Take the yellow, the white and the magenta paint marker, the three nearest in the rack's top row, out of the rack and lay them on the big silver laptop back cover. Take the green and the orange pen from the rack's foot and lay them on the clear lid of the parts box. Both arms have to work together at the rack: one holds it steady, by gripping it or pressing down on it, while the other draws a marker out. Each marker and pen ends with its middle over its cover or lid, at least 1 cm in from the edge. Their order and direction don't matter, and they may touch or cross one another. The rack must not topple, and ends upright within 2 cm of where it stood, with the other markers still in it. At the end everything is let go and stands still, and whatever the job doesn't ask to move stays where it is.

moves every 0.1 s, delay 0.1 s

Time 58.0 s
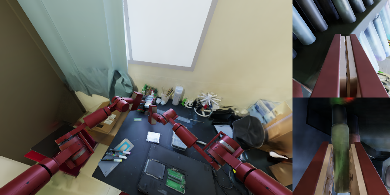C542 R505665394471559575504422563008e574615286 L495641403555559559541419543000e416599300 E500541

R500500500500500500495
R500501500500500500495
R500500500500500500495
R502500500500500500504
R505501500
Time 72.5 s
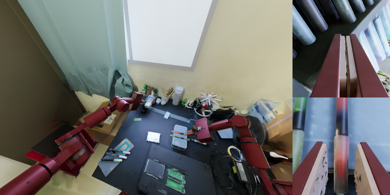C542 R574657336439578517527500596018e626629259 L495641403555559559541419543000e416599300 E500541

hold
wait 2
R500491500 L500491500
R500482500 L500481500
R504472500 L496470497
R507465499 L493463493
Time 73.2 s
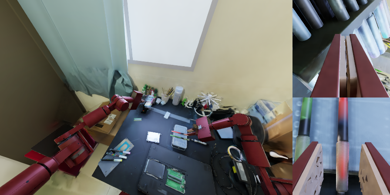C542 R574652336440578517527500596020e627628261 L495637402554560558541420544000e414598300 E500541

R511463498500500500519 L488464489500500501540
R514464497500500500519 L485466486500500501540
R514468497500500500505 L485470486500500500518
R513473497 L486475487
R511478497 L489480490
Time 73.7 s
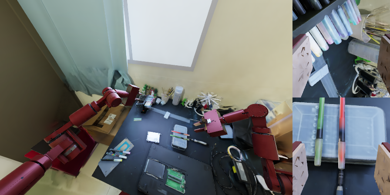C542 R580634335440578517527500596039e631623268 L488620395554561558542421544040e404597302 E500541

R509482498 L491483492
R504491499 L495490496
R501498500 L498497500
hold
hold
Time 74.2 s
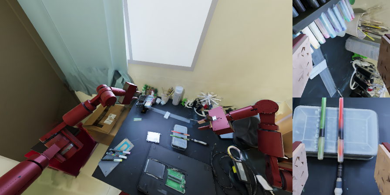C542 R583628334440578517528500596039e632620270 L486614392554561558542421544040e400597302 E500541

hold
hold
hold
hold
hold
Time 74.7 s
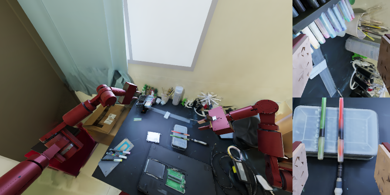C542 R583628334440578517528500596039e632620270 L486614392554561558542421544040e400597302 E500541

hold
hold
hold
hold
hold
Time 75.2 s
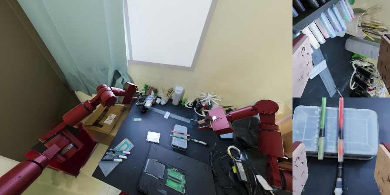C542 R583628334440578517528500596039e632620270 L486614392554561558542421544040e400597302 E500541

done
